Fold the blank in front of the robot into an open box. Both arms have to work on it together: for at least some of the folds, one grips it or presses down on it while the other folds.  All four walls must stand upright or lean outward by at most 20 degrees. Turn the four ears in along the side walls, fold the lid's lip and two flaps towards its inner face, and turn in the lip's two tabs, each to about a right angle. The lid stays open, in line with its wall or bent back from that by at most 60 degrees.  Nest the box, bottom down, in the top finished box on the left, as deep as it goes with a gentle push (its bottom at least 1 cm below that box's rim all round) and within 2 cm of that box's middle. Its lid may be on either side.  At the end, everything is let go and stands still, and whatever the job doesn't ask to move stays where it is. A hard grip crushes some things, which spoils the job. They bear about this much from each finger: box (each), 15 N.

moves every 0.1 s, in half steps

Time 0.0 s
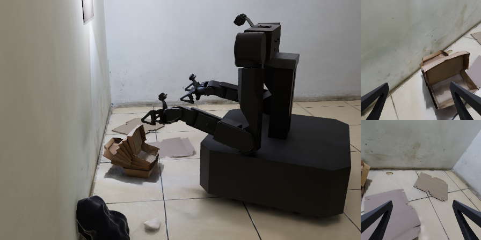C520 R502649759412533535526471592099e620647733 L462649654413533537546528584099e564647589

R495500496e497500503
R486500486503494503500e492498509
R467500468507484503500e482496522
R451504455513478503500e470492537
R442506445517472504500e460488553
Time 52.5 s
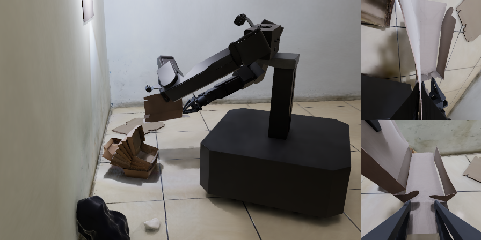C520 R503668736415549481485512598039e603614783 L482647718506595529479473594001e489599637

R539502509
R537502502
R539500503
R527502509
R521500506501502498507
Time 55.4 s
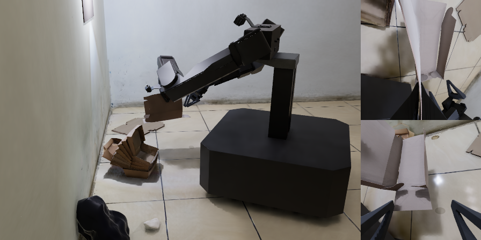C520 R505663748438572468489532594095e602602790 L482647718507595529479473594001e489599637

R421508516485496470500
R424512505488494470500
R432520504492492468500
R446530497491490467500
R454534496492492468500
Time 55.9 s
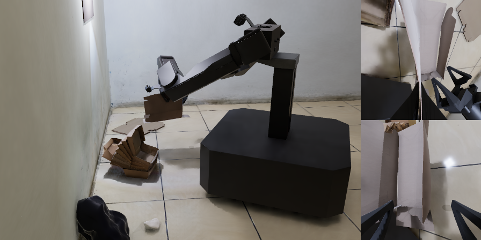C520 R492667745465581454491546588095e582603786 L482647718507595529479473594001e489599637

R471540497494492469500
R481538495494490472500
R493532497498494483500
R495522496501498493500
R506508499
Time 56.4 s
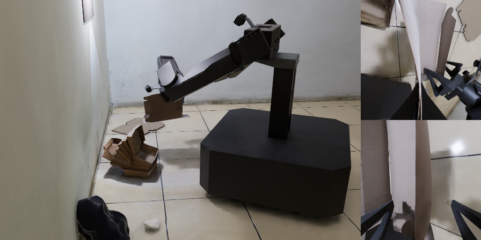C520 R491674742481584448493551586095e572605781 L482647718507595529479473594001e489599637

R510504503
R516498503
R523498503
R518500497
R508500491
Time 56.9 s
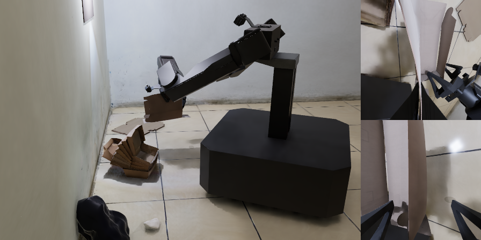C520 R494674744481584449494550586095e575604782 L482647718507595529479473594001e489599637

R493492492499500504500
R487484497499502507500
R493468502503502515500
R500452510506504521500
R523450513510506526500
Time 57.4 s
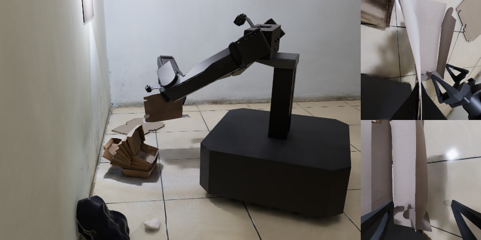C520 R493669747469583453492547588095e580602785 L482647718507595529479473594001e489599637

R538458507510508529500
R559470494510506529500
R564476487513504531500
R565480473512502533500
R566484463510502532500
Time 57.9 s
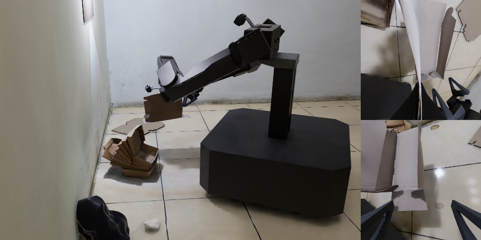C520 R506664750442575468490532594095e600600791 L482647718507595529479473594001e489599637

R557494451509500530479
R546500447509500528479
R532504454505500519488
R523506459505498519481
R515508469508500522481
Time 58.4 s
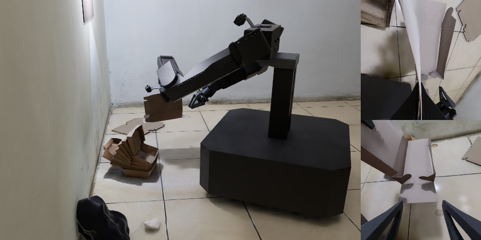C520 R513663743424561477487520597058e610603790 L482647718507595529479473594001e489599637

R516516467505500517490
R514512467501498508500
R504510470501498511493
R497506475503500518492
R501518473501500514495
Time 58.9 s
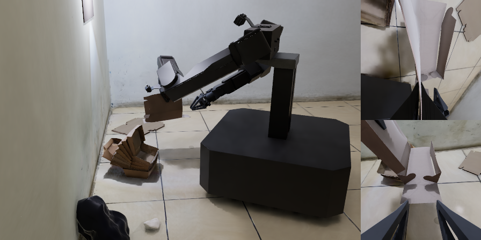C520 R514664739416550481486514598045e612606788 L482647718507595529479473594001e489599637

R502520478501500506500
R499512492502500504500
R494504501503500505500
R500508500
R500510500
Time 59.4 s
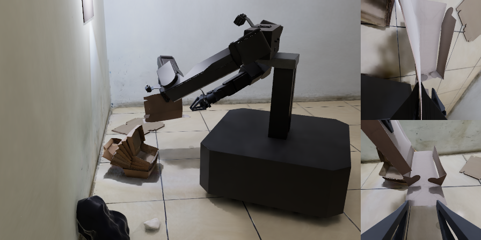C520 R514664738414547481485512598045e612608786 L482647718507595529479473594001e489599637

R501512498
R500512500
R500512500
R500510500
R501508496
R501504496
hold
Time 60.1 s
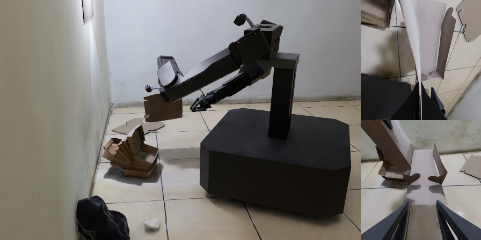C520 R514665737414547481485512598045e611609786 L482647718507595529479473594001e489599637

hold
hold
R489490520498500490524
R480480538492500481524
R456462557492500478535
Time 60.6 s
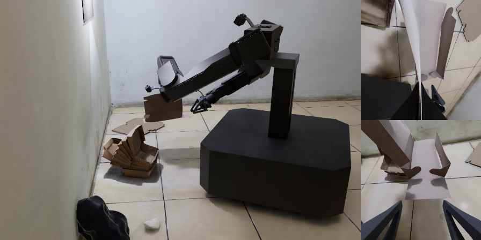C520 R514667738422557476485520597072e609607787 L482647718507595529479473594001e489599637

R441454576494502475523
R432466566492500475519
R428478555490498474508
R423492538490498471500
R419496517486496473500
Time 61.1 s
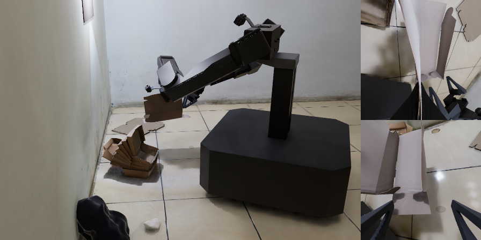C520 R502665747443575466490535593095e597602790 L482647718507595529479473594001e489599637

R425502504486494473500
R434512506491492470500
R448518501491492470500
R458520502491494472500
R472514506495496483500
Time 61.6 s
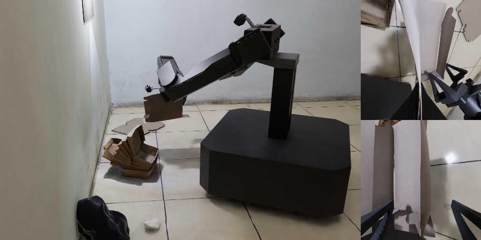C520 R491671744469583454492547588095e578604784 L482647718507595529479473594001e489599637

R482510506497496487500
R490506500496494486500
R484506497496496489500
R484502495496496492500
R488498498
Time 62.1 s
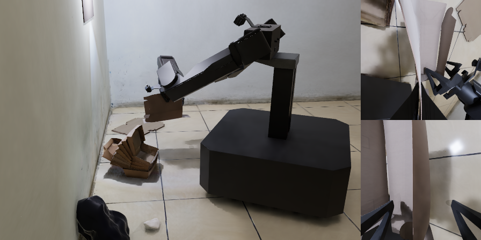C520 R491676742481584450494550586095e572605781 L482647718507595529479473594001e489599637

R492496501500498500500
R497494497
R498496496499498502500
R495494496
R494494498
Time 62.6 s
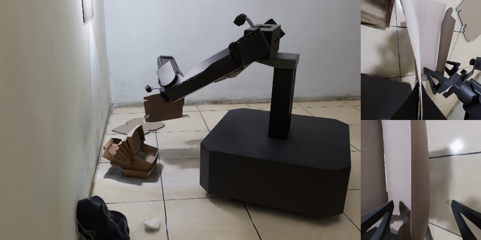C520 R492676742482584449494550586095e571605780 L482647718507595529479473594001e489599637

R493492499
R494492498
R494492501
R496492499
R496494499
R496494499
R496494499
R496494499
R497494500
R497496500
R497496500
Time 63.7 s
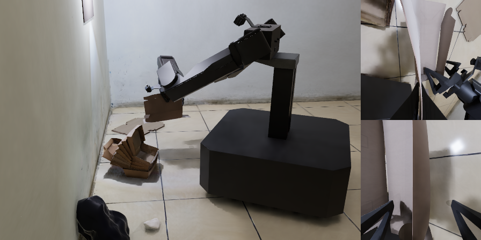C520 R491676742482584449493551586095e571605780 L482647718507595529479473594001e489599637

hold
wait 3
R507500501
R513498500
R513500500
R519500502
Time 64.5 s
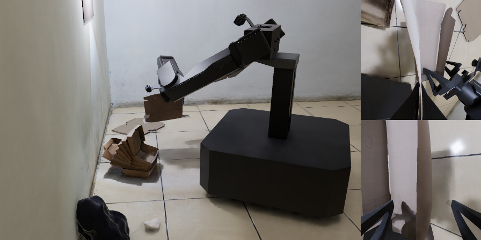C520 R492675742481584449492551586095e571604781 L482647718507595529479473594001e489599637

R523502503
R524502502
R526506500
R523510498
R520510498
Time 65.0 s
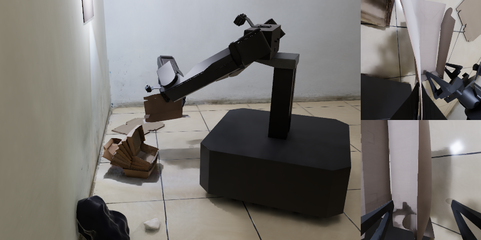C520 R493674743481584449492550586095e573604782 L482647718507595529479473594001e489599637

R515510497
R514510499
R516510500
R516510500
R513508500
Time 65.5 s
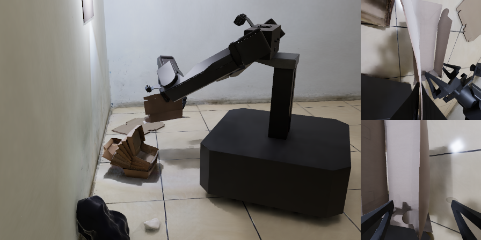C520 R495675743482584449493550586095e574604782 L482647718507595529479473594001e489599637

R506504499
hold
hold
R502502507500502500500
R504504514498504499500
R507486513496502502500
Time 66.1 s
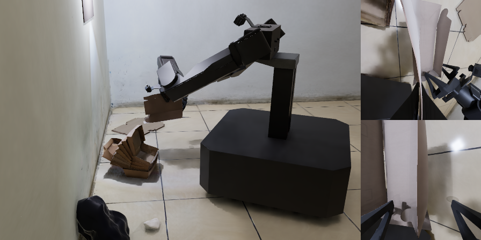C520 R496675743482584448494551586095e576604783 L482647718507595529479473594001e489599637

R507470511494502508500
R517450501496498515500
R528440487498494519500
R546454491504498521500
R552474503509508520500
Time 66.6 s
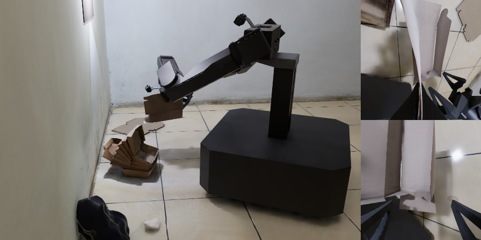C520 R502666745469580449489550586095e588600789 L482647718507595529479473594001e489599637

R565488496509510520500
R563488479508506525500
R556492463507504526493
R550498458506506528493
R542506451507506529477
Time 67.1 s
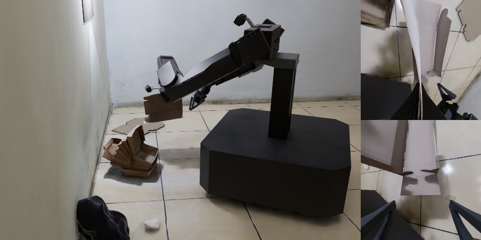C520 R515666741446574461487539591084e605600791 L482647718507595529479473594001e489599637

R536512452507506529482
R523508462502502517491
R512514476506504515483
R496516489513512528483
R497524482512510530482
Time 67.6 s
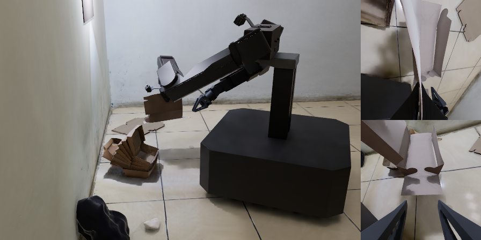C520 R517668738426561473487526596049e611604789 L482647718507595529479473594001e489599637

R493526474511506527493
R478500495513506528500
R476484511513504526500
R486494514510502513500
R495506509
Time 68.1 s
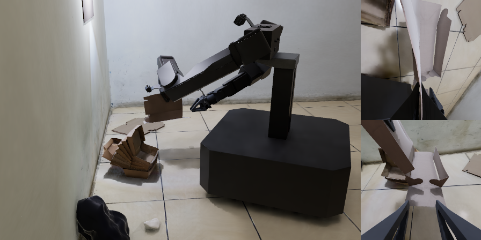C520 R514665736414546479485516598043e611609786 L482647718507595529479473594001e489599637

R498510509
R498510509
R498510509
R498510509
R498508506
R497504503
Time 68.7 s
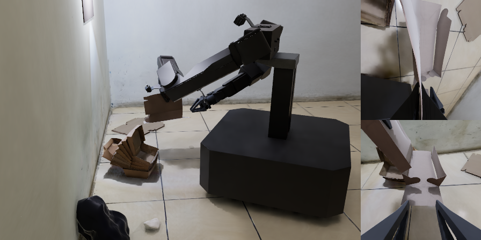C520 R514666737414547480486515598043e611609786 L482647718507595529479473594001e489599637

hold
hold
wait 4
R505528494497502495492
R513558490496504489492
R521580486496506486500
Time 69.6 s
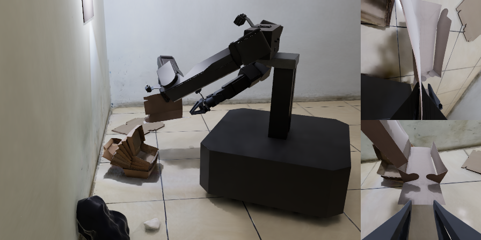C520 R514671736415549482488516598035e610612784 L482647718507595529479473594001e489599637

R523562488497504487500
R509536482489500494500
R493518474482500503500
R469508480489500507500
R455502489497500507500
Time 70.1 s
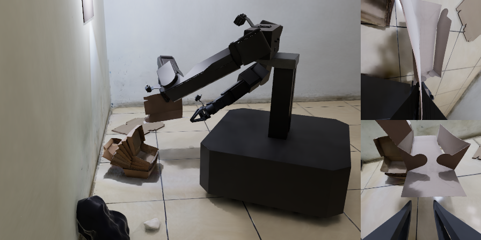C520 R513679730415548477488525596035e608617781 L482647718507595529479473594001e489599637

R455464502500500510500
R458430510501498511500
R472434509500496510500
R474430507500498510500
R473436511
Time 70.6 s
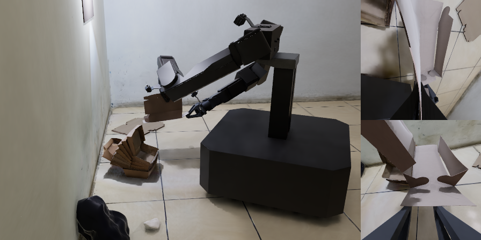C520 R507672731414546476486524596035e605616781 L482647718506595529479473594001e489599637

R460440509499502504500
R447450511500502503500
R456466503497500500500
R468476498497500500500
R483488502500502497500
